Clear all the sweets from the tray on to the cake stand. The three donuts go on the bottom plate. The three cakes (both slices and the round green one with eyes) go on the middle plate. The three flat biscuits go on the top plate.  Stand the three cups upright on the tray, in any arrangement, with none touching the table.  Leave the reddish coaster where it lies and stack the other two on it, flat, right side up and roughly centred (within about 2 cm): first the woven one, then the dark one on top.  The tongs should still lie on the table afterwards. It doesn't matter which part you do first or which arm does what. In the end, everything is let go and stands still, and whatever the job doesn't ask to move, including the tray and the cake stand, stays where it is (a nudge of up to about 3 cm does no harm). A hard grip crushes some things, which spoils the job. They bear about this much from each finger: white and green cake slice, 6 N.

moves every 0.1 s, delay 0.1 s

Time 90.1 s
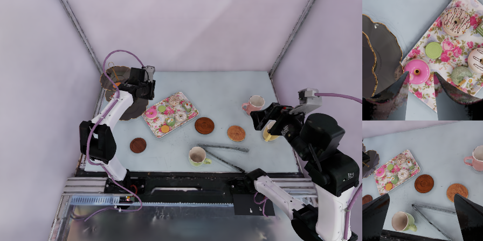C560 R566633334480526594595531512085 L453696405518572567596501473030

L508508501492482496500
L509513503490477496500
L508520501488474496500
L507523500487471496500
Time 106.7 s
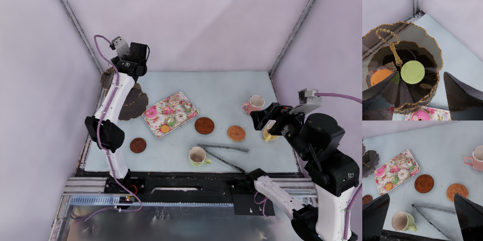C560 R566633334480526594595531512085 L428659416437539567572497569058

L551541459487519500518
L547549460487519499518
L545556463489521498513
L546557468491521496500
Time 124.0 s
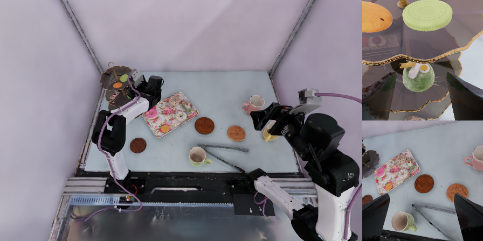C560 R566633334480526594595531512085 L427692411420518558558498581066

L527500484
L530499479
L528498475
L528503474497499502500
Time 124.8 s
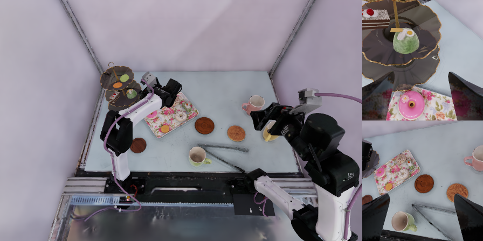C560 R566633334480526594595531512085 L448691403425522562563494577077

L555540478492509500500
L555541479491509498500
L555543479490508496500
L556541477488508495500
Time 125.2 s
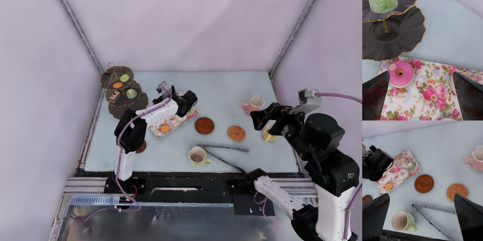C560 R566633334480526594595531512085 L467701398433526569571497570084

L558539476487508495500
L557535474487507495500
L555533472487507496500
L541535477488506497500
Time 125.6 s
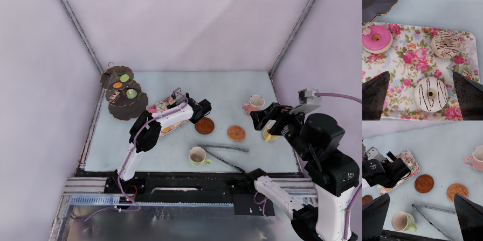C560 R566633334480526594595531512085 L487711394442537573577496563084

L529538481488505499500
L511535489490502500500
L503530497493501501500
L499521499496500501500
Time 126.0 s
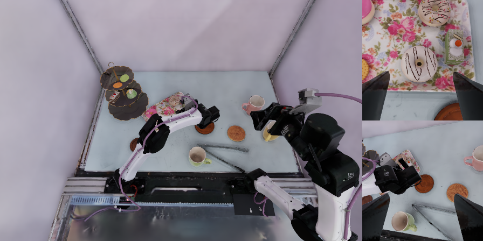C560 R566633334480526594595531512085 L497720389448544573581498559084

L497514499497500502500
L494513496496500503500
L493513495495501504500
L493513494495501505500
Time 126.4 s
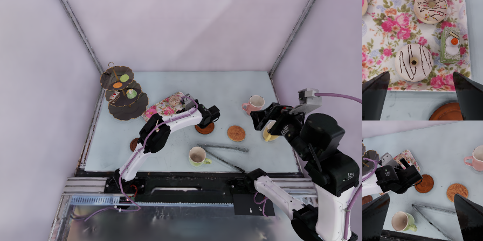C560 R566633334480526594595531512085 L498721390449545573581495559084

L492513494495500505500
L492511494496500505500
L492510494496500505500
L493510494496500505500
L492510494496500505500
L492510494496500505500
L493510495496500504500
L493510494496500504500
L493510494496500505500
L492510494496500505500
L492510494496500505500
L493510494496500504500
L493510494496500505500
L493510494496500505500
L493510494496500505500
L493510495496500504500
L493510495496500504500
L493510495496500504500
L493510495496500504500
L493510495496500504500
L494509495496500504500
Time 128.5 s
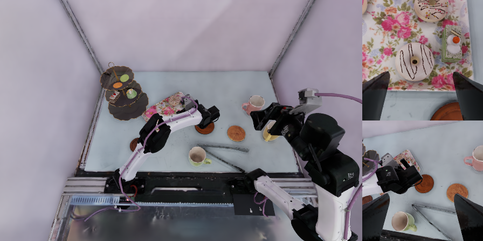C560 R566633334480526594595531512085 L498722390449546573581497559084

L495507496497500504500
L496505497498500503500
L497502498
L498501498
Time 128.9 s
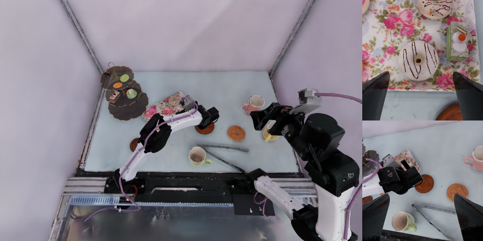C560 R566633334480526594595531512085 L497724390448546572581499559084

L498500498
L496502497497505500500
L494504497495510499500
L493507500495513497500
L501496509498514492500
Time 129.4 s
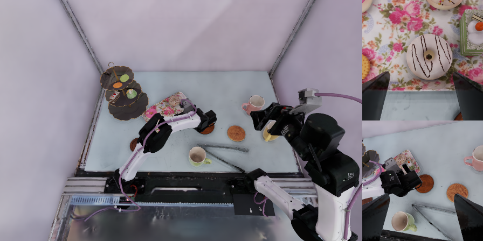C560 R566633334480526594595531512085 L493731386448548570583510555084

L509489519503511488500
L512493520504508490500
L512496519505505492500
L510496516504504493500
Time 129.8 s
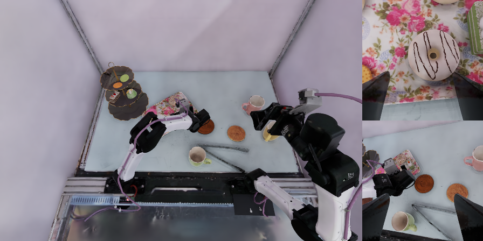C560 R566633334480526594595531512085 L490734389456553572588508547084

L508495512504503494500
L506496510503502495500
L505496509503501496500
L503498508502501497500
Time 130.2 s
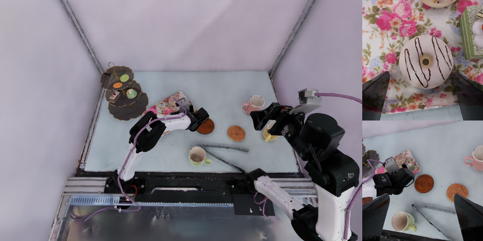C560 R566633334480526594595531512085 L491735392459553574589505546084

L502500507502501497500
L502501507502500497500
L502502505
L502502504
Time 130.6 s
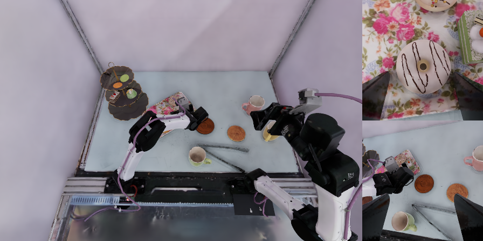C560 R566633334480526594595531512085 L491735393460553575589503546084

L503502503
L503502502
L503501501
L503501501
L503501502
L503501502
L503501501
L503501502
L503502502
L503501501
L503502501
L503502501
L503501502
L503501501
L503501501
L503501502
L503502501
L503502501
L503501501
L503501502
L503502501
L503501501
L503501501
L503501502
L501501505
L499502509
L499501508
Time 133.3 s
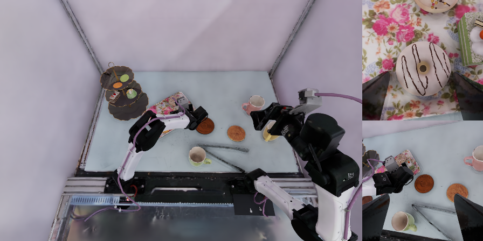C560 R566633334480526594595531512085 L491735394460553575589503546084

L500501506
L503502503501501499495
L504501502501501499495
L504501501501501499494
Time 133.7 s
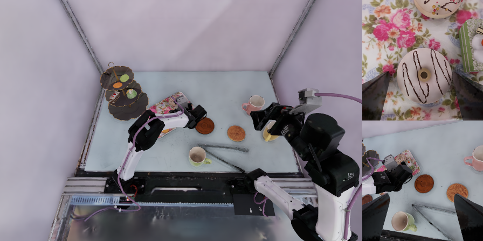C560 R566633334480526594595531512085 L489735396460553575589503546081

L504501501501501499494
L504501501501501499494
L504501501501501499494
L504502501501501499494
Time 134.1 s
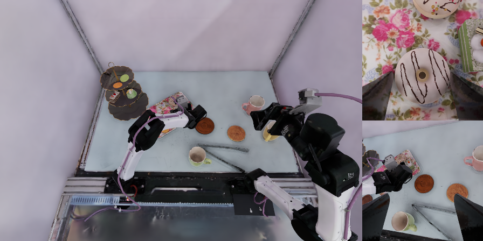C560 R566633334480526594595531512085 L490735396460553575589503546073

L503501501501501499494
L503501501501501499494
L503501500500501499494
L503501500500500499494
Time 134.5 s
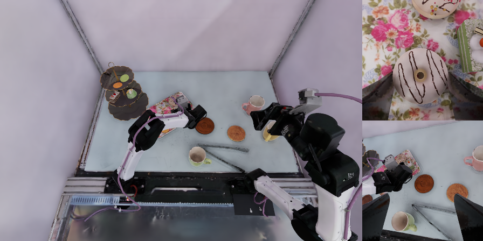C560 R566633334480526594595531512085 L490735396460552575589502545066

L503501500500500499494
L502501500500500499494
L502501500500500499495
L503501500500500499495
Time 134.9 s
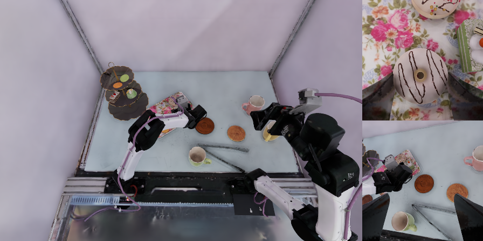C560 R566633334480526594595531512085 L490735396460552575589502545063

L506493502502500497507
L510485504503500495500
L513477504504500494500
L515469503505500493500
L515455501505500493500
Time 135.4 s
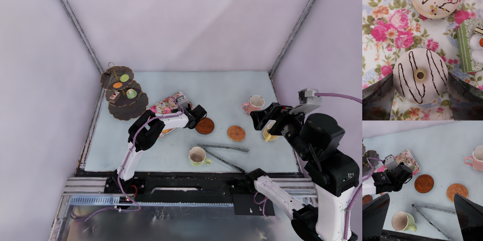C560 R566633334480526594595531512085 L490735396460553575589503545063

L514442501506500493500
L498434496507500493500
L482430491508500494500
L468442487508500495500
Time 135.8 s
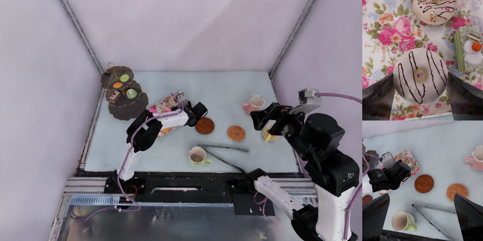C560 R566633334480526594595531512085 L489727395460553575589502546063

L460460485507500498500
L459477489507500500500
L460485493507499500500
L462484494509500498500
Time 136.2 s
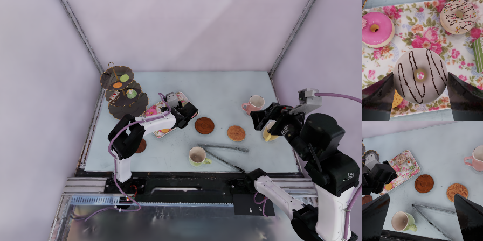C560 R566633334480526594595531512085 L476720388460551576589503545063

L465479496510500497500
L465477496512500496500
L467477497512500495500
L467480495511501496500
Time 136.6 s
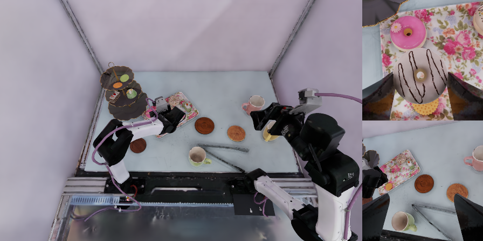C560 R566633334480526594595531512085 L462720383458549576589505546063

L467482494511501497500
L468482494511502496500
L469483494511503496500
L469484495511504497500
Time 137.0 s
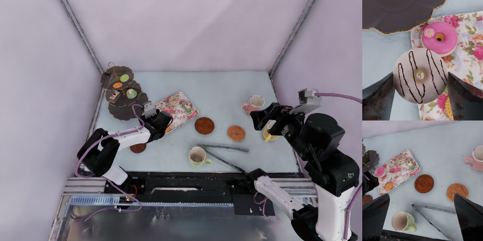C560 R566633334480526594595531512085 L447720378457546578588505547063

L470484497511506499500
L474485499511506499500
L485485503510506499500
L491484511510506498500
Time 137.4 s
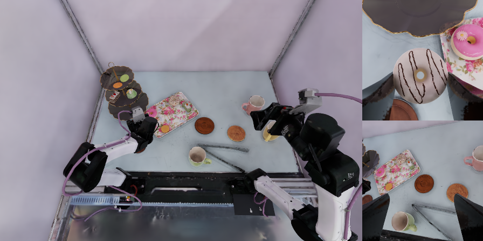C560 R566633334480526594595531512085 L434721373457542580589505546063

L494485517510506498500
L492487518509505498500
L493487517509505498500
L499486518509505498500
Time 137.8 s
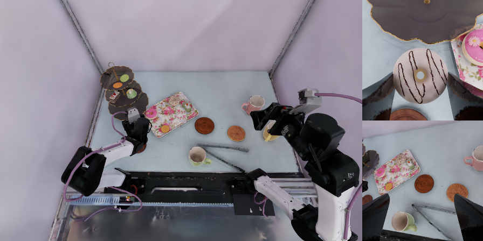C560 R566633334480526594595531512085 L429721374458540581590506544063

L502487518509504497500
L503489518508504497500
L502490517507503497500
L501490517507503497500
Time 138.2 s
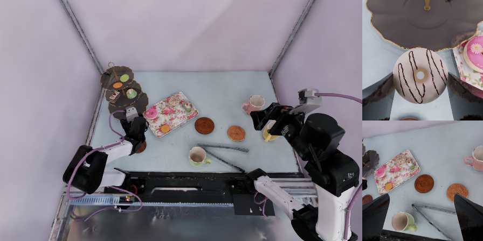C560 R566633334480526594595531512085 L427721377459539583590506542063

L503489516507503497500
L505488514507503497500
L506486512508503497500
L507485511508502497500
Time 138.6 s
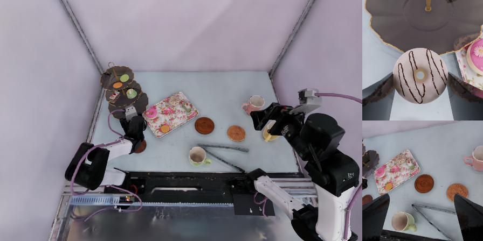C560 R566633334480526594595531512085 L426722378460539583591506541063

L506486510508502497500
L506487509507501497500
L505487509507501497500
L505488509506501497500
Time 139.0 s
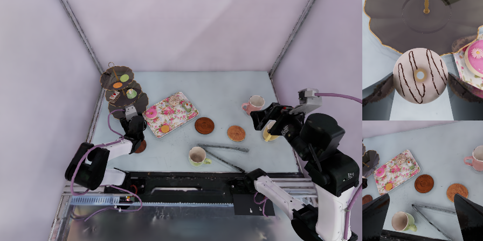C560 R566633334480526594595531512085 L426722379460538583591505541063

L505488509506501497500
L505488509506501497500
L505488509507501497500
L505488509507501497500
L505488508506501497500
L505489507505501498500
L505490507505501498500
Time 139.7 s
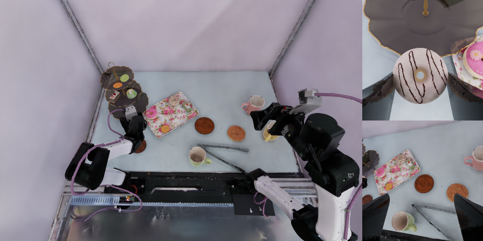C560 R566633334480526594595531512085 L426721379460537584591504541063

L504490507505501498500
L504490507505501498500
L505490507505501498500
L504490507505501498500
L504490507505501498500
L505490507505501498500
L505490507505501498500
L505490507505501498500
L504490507505501498500
L505490507505501498500
L504490506505501498500
L504491506504501498500
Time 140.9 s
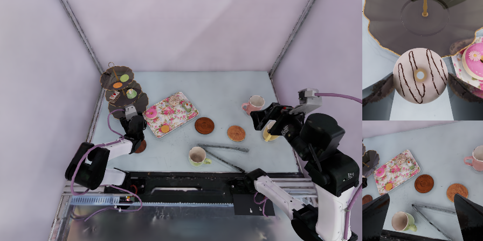C560 R566633334480526594595531512085 L426721379460537584591504541063

L504492505504501498500
L504492505504501498500
L500490514504501498500
L496487523504501498500
L492488532504501499500
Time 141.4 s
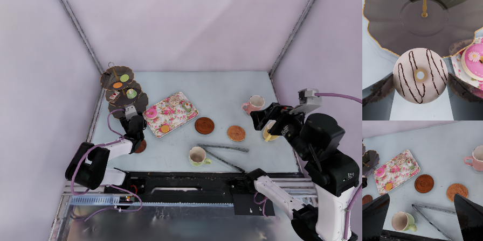C560 R566633334480526594595531512085 L426721380460537584591504541063

L492486539505502498500
L494487541506503498500
L495489540506503498500
L498492534507503498500
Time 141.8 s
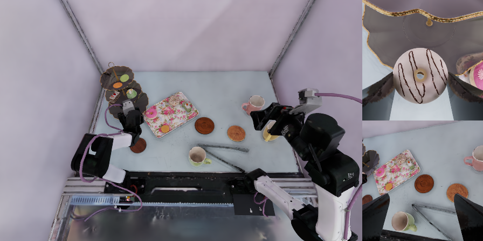C560 R566633334480526594595531512085 L421723388459539582590505543063

L501494529507503498500
L503496521508503499500
L504496517508503499500
L504496514507502499500
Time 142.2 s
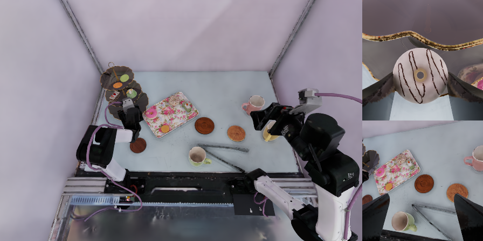C560 R566633334480526594595531512085 L419726393460538583591504542063

L504498510505502498500
L503498507504502499514
L503497505503502499512
L503496504503502499510
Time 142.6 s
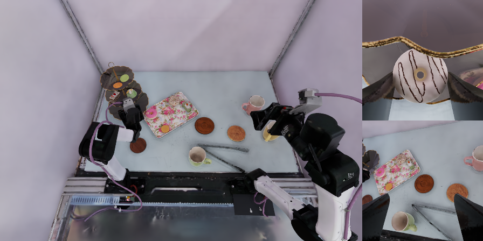C560 R566633334480526594595531512085 L420727395461536584591503541071

L502494504503501499500
L502494504503501499500
L501494504503501499500
L502488505505501499500
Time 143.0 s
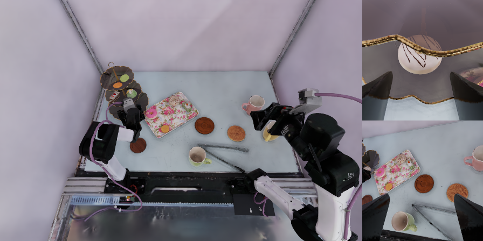C560 R566633334480526594595531512085 L420727395461536585591503541076

L502481505507501498500
L507477495507501498500
L512474485506501498500
L520472468506501498500
L524476455504500499500
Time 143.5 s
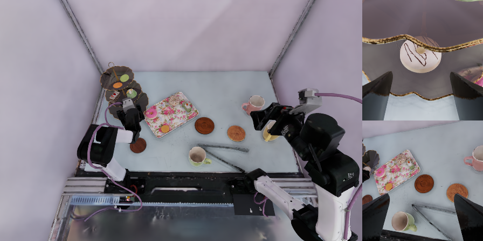C560 R566633334480526594595531512085 L421723393462534586592501540076

L528484447501498497500
L526491445498496496500
L526497458494494494495
L524503470489492492495
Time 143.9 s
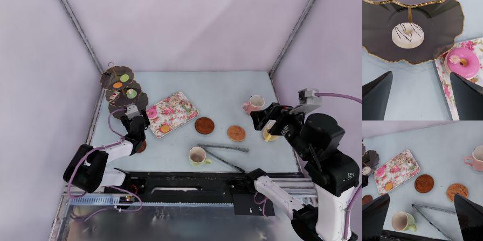C560 R566633334480526594595531512085 L433715380467531589593497535075

L524509481485491491494
L528504489484491490494
L534506488482491489494
L536511483479492490495
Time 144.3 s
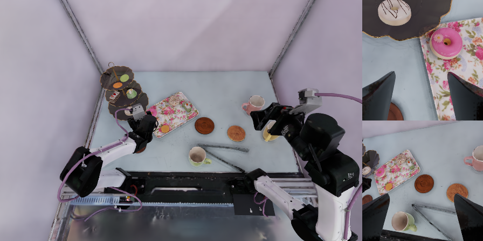C560 R566633334480526594595531512085 L443716375468545583592494539067

L541513479477491491500
L545513476476491491500
L549510475476489492500
L549507473477487493500
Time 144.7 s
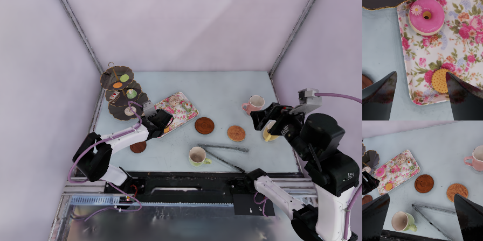C560 R566633334480526594595531512085 L458719373469563571589494545064

L540510476480486495500
L530515478482485497500
L511518484486488499500
L499518491491491500500
